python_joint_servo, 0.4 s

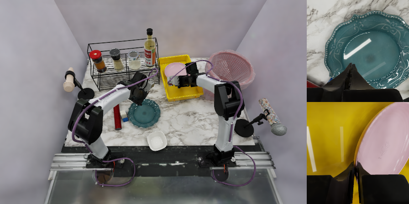R joints 14 123 85 -17 -17 -83, 512 -152 33, 46 43 -78, 83 9 55, 7. L joints -30 99 71 -38 3 6, 324 118 75, 33 -24 -91, -59 -80 0, 0. Camera -113 44 852, 49 -1 -87, -1 -100 0
right.servo_j([0.252, 2.139, 1.492, -0.294, -0.301, -1.447])
right.gripper.move(0.007)
left.servo_j([-0.516, 1.730, 1.241, -0.661, 0.049, 0.109])
left.gripper.move(0.000)

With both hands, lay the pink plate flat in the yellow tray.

right.servo_j([0.260, 2.151, 1.486, -0.282, -0.293, -1.443])
right.gripper.move(0.000)
